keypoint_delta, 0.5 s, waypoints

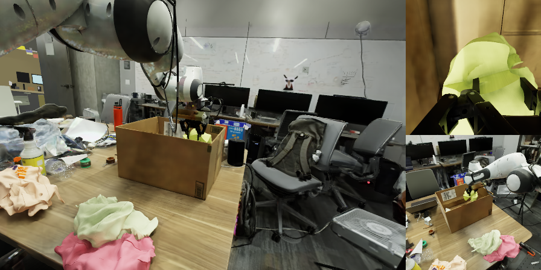R -27 245 825, 7 97 22, -96 0 29, 47. Camera 464, 2 26 96, 100 -9 0

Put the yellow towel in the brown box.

R505565507458502507534501484
